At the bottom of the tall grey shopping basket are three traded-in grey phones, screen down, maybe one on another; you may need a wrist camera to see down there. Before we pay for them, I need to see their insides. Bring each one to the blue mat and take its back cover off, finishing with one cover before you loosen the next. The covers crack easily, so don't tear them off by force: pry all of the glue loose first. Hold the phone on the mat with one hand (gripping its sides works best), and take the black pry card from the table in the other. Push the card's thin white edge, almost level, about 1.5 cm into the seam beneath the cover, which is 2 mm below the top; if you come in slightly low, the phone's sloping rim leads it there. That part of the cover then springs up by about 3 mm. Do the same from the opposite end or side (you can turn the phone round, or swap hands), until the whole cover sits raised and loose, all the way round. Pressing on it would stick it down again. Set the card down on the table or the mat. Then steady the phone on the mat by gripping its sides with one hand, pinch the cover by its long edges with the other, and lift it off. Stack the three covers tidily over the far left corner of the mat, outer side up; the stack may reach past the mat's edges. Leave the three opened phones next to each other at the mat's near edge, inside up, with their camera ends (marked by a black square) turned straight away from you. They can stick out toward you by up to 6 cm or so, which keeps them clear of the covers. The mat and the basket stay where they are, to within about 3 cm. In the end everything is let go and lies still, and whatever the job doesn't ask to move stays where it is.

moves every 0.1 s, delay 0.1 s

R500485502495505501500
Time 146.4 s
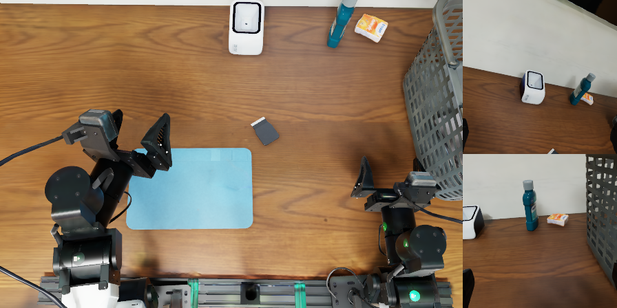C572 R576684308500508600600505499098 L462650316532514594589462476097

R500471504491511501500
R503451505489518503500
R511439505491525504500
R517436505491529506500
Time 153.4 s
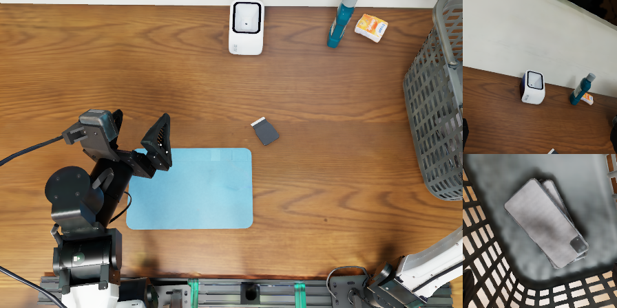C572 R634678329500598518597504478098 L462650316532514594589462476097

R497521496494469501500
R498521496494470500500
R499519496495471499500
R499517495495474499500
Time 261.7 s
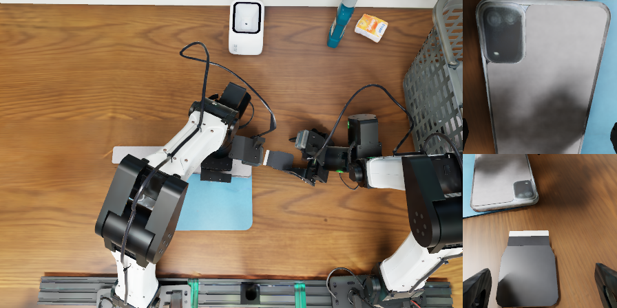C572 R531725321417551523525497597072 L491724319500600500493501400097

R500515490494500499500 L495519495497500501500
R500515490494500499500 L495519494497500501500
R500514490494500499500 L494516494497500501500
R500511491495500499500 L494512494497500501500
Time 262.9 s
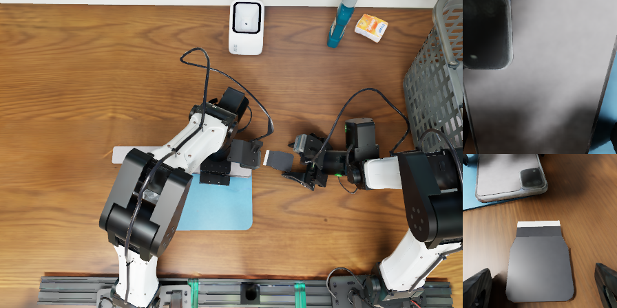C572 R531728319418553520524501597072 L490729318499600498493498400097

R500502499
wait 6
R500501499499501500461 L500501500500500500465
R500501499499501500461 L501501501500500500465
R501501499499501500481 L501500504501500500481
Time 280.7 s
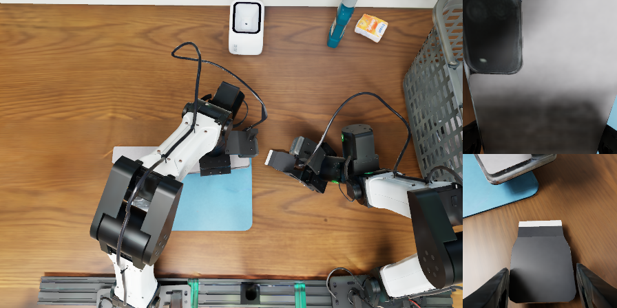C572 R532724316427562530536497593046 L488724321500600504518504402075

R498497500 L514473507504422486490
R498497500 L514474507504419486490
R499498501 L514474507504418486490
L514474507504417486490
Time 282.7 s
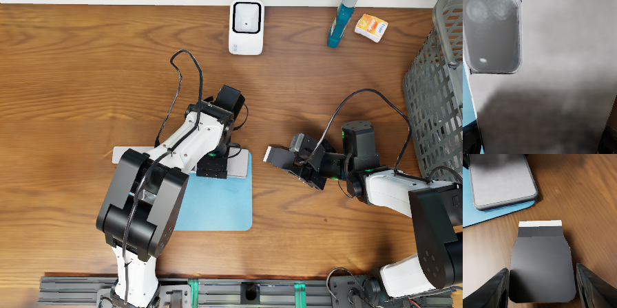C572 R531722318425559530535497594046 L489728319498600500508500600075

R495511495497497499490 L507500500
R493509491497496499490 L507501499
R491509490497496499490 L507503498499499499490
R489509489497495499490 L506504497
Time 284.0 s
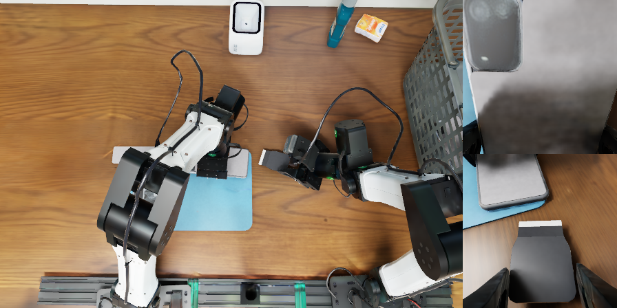C572 R528724317425561525530499595046 L489729319498600500508500600075

R499500499 L506503497
L506503497
L506503497
L506503497
R497500500500499500490 L505503497
R494500500500498500490 L504503498
R492500500500497500490 L503503498
R492500499500496500490 L502503499
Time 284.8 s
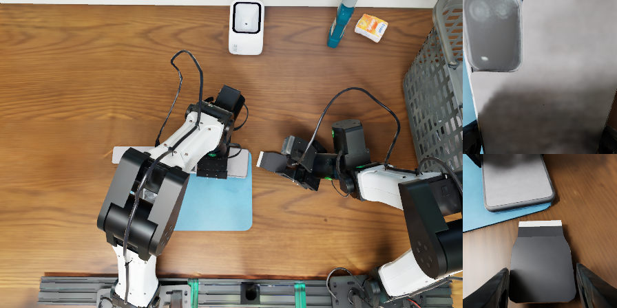C572 R527724316424561523529499596046 L489729319498600500508500600075

R492501499500496500490 L503503499
R491500500501496500490 L504503498
R494500500 L504503498
R497500500 L504503498
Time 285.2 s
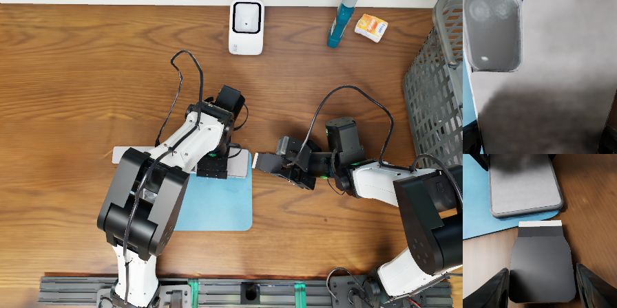C572 R523725316423561519524499597046 L489729319498600500508500600075

L504503498
L504503498
L504503498
L504503498
L504503498
L504503498
R497500498500499500490 L502503499
R495500496500498500490 L501503499
R493500495500497500490 L501503499
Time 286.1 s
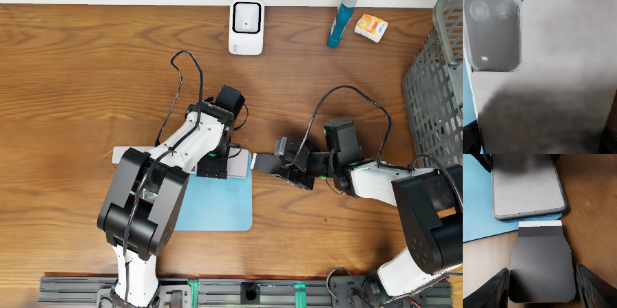C572 R523725315423561519523499597046 L489729319498600500508500600075

R493500494500497500490 L502503499
R494500495 L502503499
R495500496500498500490 L502503499
R493500495 L502503499
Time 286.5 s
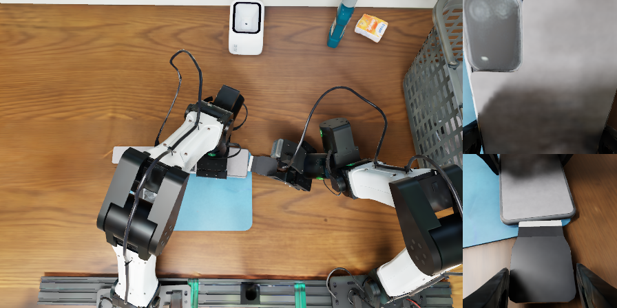C572 R521725314422561517521499598046 L489729319499600500508501600075

R492499494500497500490 L502503499
R491498493501496500490 L502503499
R490497493501496500490 L502502499
R490498492501496500490 L503503499
R489498491500496500490 L503503499
R488499493500495500490 L504503499
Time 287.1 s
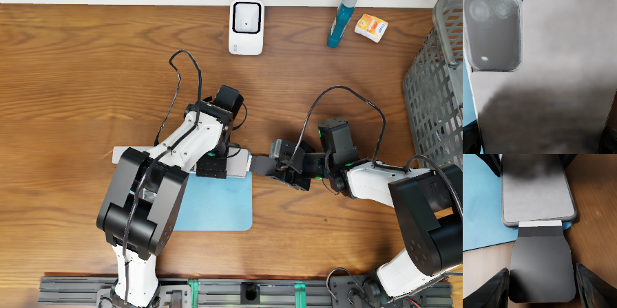C572 R520724314422561517520498598046 L488729319499600499508501600075

R486500495499494500490 L504503499
R484501497499493500490 L505503498
R483502498500492500490 L506504498
R482502499501491501490 L507504498
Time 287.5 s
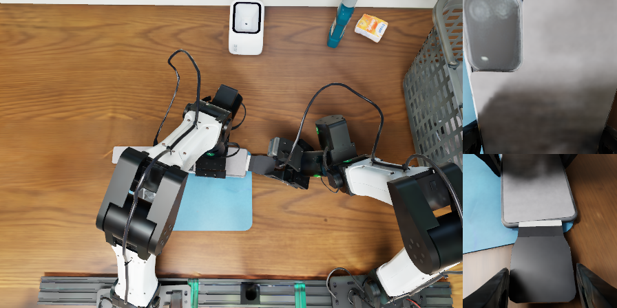C572 R519724315422562514518500598046 L488729319499600499507501600075

R482502499501491501490 L509504498
R481501500502490500490 L510504498
R481501500502491500490 L511504498
R484501499503492500490 L511505497
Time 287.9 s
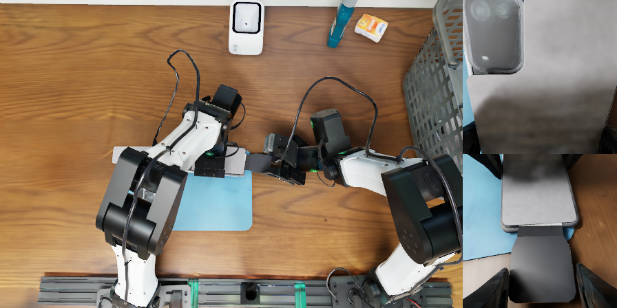C572 R516725316421561509513502599046 L487729319497600500507500600075

R497501497501497500490 L509504498
R505501496501501500490 L508503498
R507501494500503500490 L506503498
R508502493500503500490 L506503498
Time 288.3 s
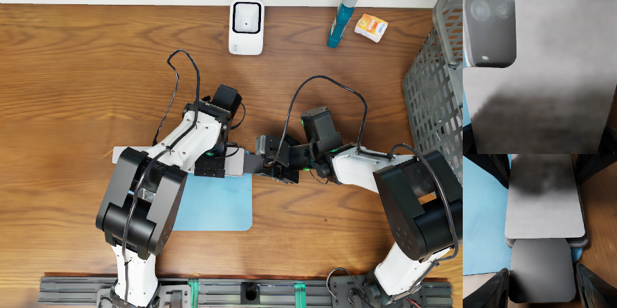C572 R513725316421560507507499600046 L487729319497600500507500600075

R508502493499503499490 L506503498
R508501495499503498490 L507503498
R507501496499503498490 L507503498
R507501496499503498490 L507503498
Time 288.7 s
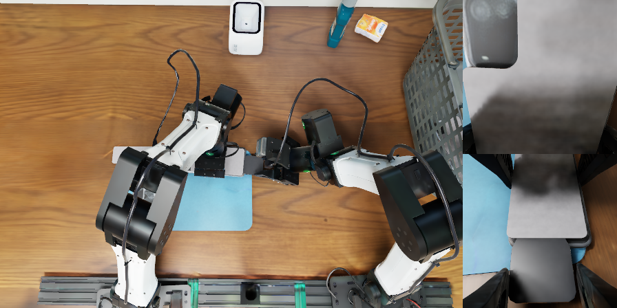C572 R513725315420560507507498600046 L487729319497600500507500600075

R507501496499503498490 L507503498
R506501498499503498490 L507503498
R505501501 L506503498
R503501501 L506503498
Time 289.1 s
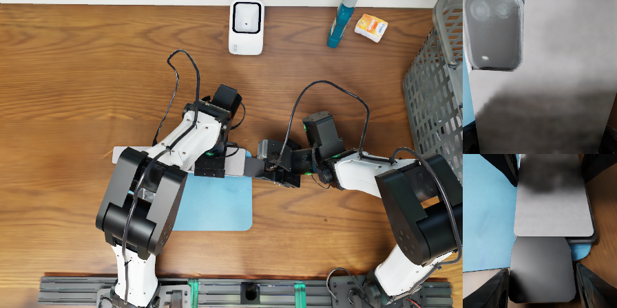C572 R513725313420560507508499600046 L487729319497600500507500600075

R502501501 L507503498
R502501501 L507503498
L507503498
L507503498
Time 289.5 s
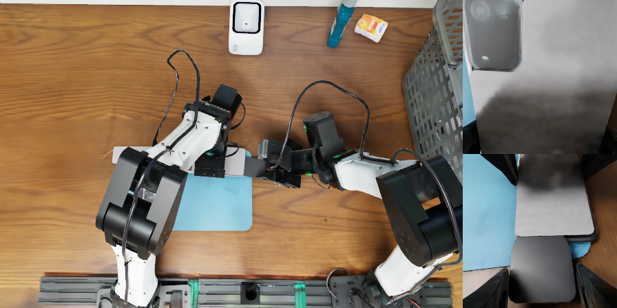C572 R514725313421561507509500600046 L487729319497600500507500600075

L507503498
R509501500 L505503498
R516500499 L504503499
R521500499 L503503499
R522499498 L504503498
R523498503502503503490 L504503498
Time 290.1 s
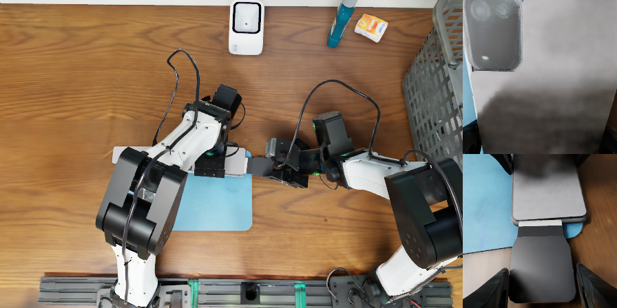C572 R519725314422562509513502599046 L487729319497600500507500600075

R521494509503506506490 L504503498
R512490509503504507490 L503503498
R508491507502504508490 L503503498
R506491506502504509490 L503503498
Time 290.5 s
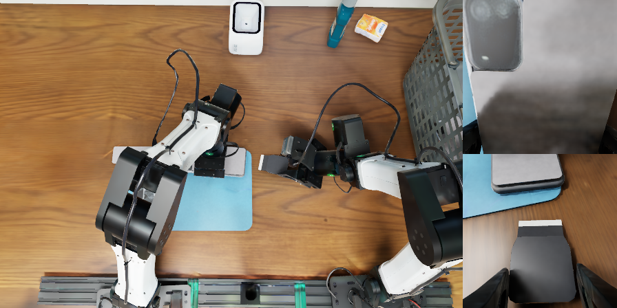C572 R528726316424563516521501598046 L487729319498600500508500600075

R506491505500504509490 L503503498
R502495502499501508490 L503503498
R497497500500498507490 L503503498
R495501498500497506490 L503503498
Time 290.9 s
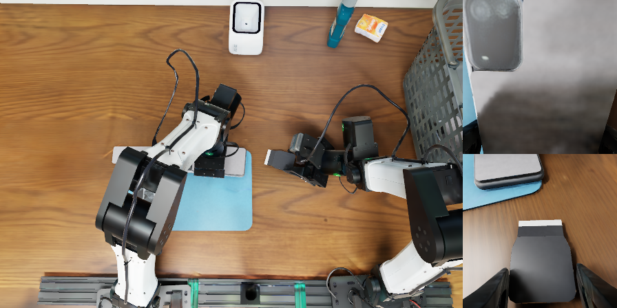C572 R532726318423560522527500596046 L487729319498600500508500600075

R496505496499497506490 L503503498
R496508496498497505490 L503503498
R496509495498497505490 L503503498
R495506496499497505490 L503503498
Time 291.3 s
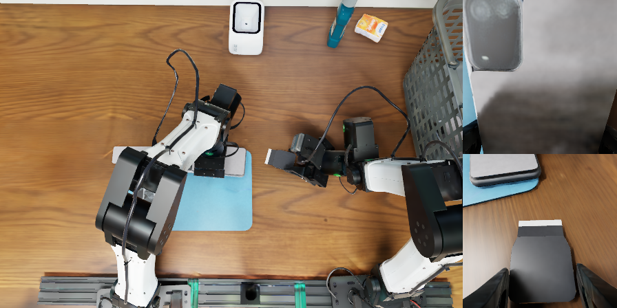C572 R532727319423559523528499596046 L487729319498600500508500600075

R496505495498497505490 L503503498
R497504495497497504490 L503503498
R497504495497497504490 L503503498
R496504495498497503490 L503503498
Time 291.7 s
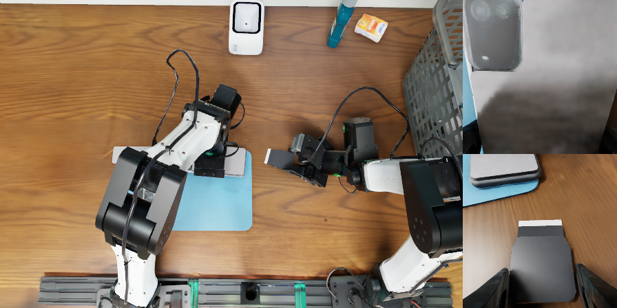C572 R532728319422558523527499596046 L487729319498600500508500600075

R496504496498497503490 L503503498
R497503497499498502490 L503503498
R498502499 L503503498
R500502500 L503503498
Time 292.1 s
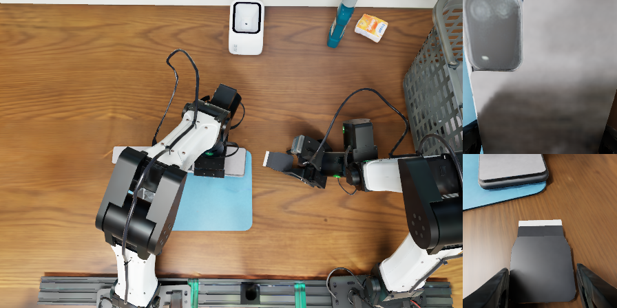C572 R531728318419556520525501597046 L487729319498600500508500600075

R500502500 L503503498
R500502501 L503503498
L503503498
R501502501 L503503498
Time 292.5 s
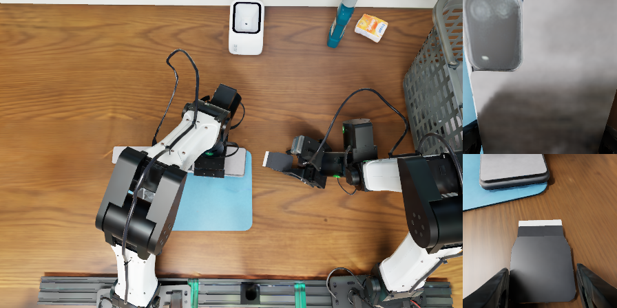C572 R531728318419555520524501597046 L487729319498600500508500600075

R501502500 L503503498
R501502500 L503503498
R501501500499501499518 L503503498
R501501501499501499518 L503503498
R501500501500501499512 L503503498
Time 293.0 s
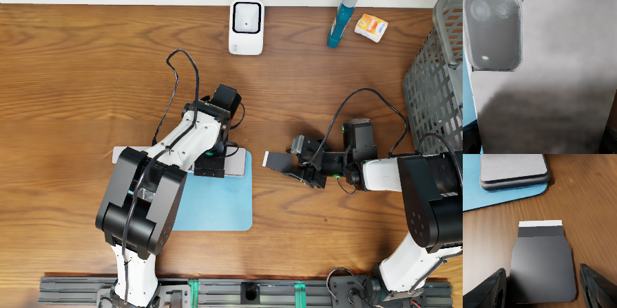C572 R530728318419555519524502597057 L487729319498600500508500600075

R501499501 L503503498
R500486506504501500500 L503503498
R500473510509501500500 L503503498
R486467510509498500500 L503503498
R471463510509495501500 L503503498
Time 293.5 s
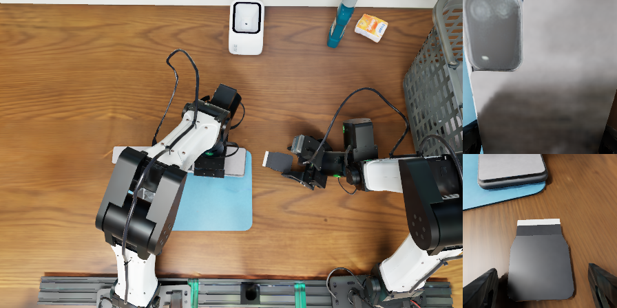C572 R531727318420556521525500597063 L487729319498600500508500600075

R458469506505492502530 L503503498
R453473504502492502530 L503503498
R463477503501494502514 L503503498
R463480502499494502500 L503503498
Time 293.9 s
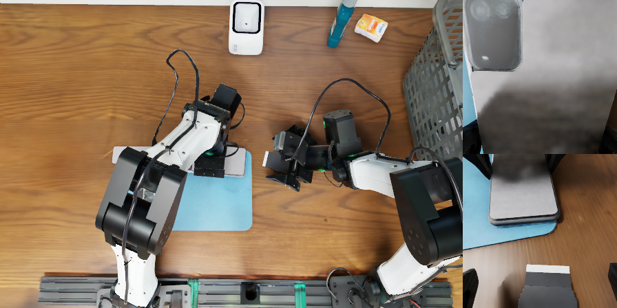C572 R520722318420558516518498598092 L487729319498600500508500600075

R462483501498494502500 L503503498
R463484501499493502500 L503503498
R467490501499495502500 L503503498
R472494501499496502500 L503503498
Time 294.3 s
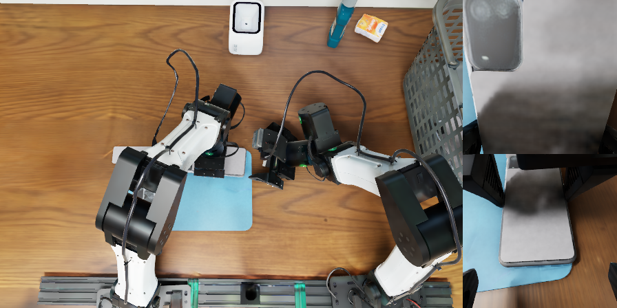C572 R510721318420559509512501599092 L487729319498600500508500600075

R478494501500497502500 L503503498
R482495503501498503500 L503503498
R485495505502498504500 L503503498
R485496504502498504500 L503503498
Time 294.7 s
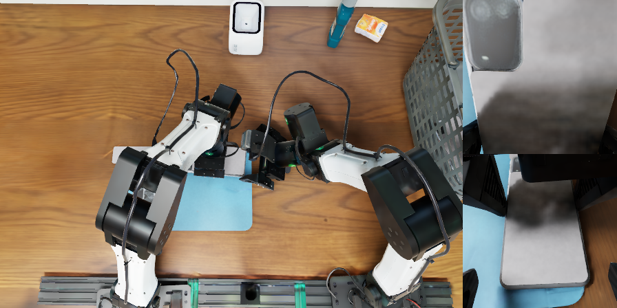C572 R504723317421561506510503599092 L487729319498600500508500600075

R488493503502498504500 L503503498
R488491503502498504500 L503503498
R488492504503498504500 L503503498
R486493503503498504500 L503503498
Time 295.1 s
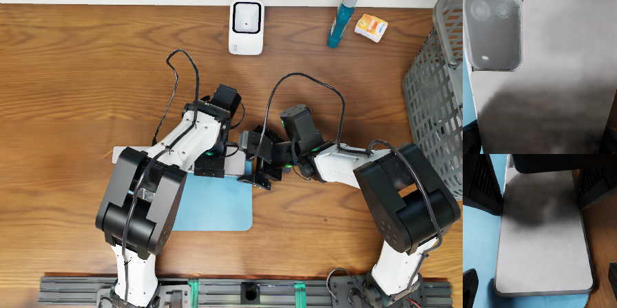C572 R503726317421561506510504599092 L487729319498600500508500600075

R486495502502498503500 L503503498
R488493502502498503500 L503503498
R489490503503498504500 L503503498
R491488504503498504500 L503503498
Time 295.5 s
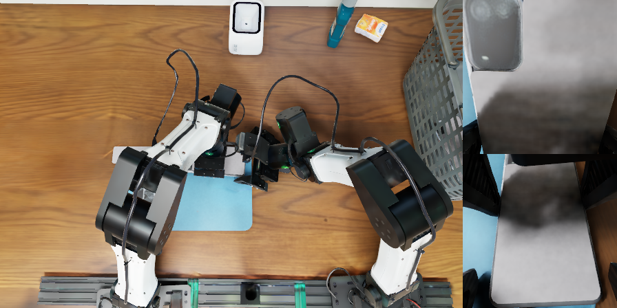C572 R501728317421561506510504599092 L487729319498600500508500600075

R491488503502498504500 L503503498
R492488502502498504500 L503503498
R492488502502498504500 L503503498
R492489501502498504500 L503503498
